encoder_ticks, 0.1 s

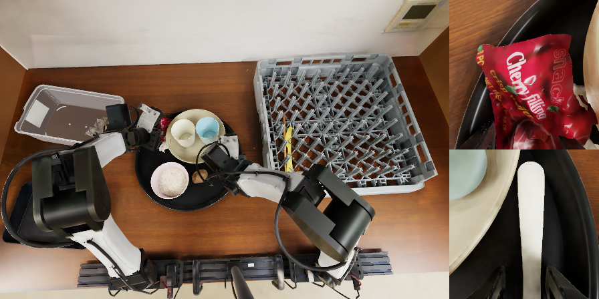R joints 45 114 58 -8 24 36, 341 4 18, 58 2 -82, 6 -100 2, 31. L joints 9 117 63 -8 22 31, 444 250 22, 48 -33 -81, -48 -88 7, 41. Camera 69 27 794, 37 -1 -93, -4 -100 0
2565,3346,2712,1961,2321,2460,31,2153,3376,2762,1953,2301,2398,41

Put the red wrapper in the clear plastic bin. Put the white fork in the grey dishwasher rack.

2564,3348,2711,1959,2316,2462,0,2155,3384,2769,1948,2295,2402,18
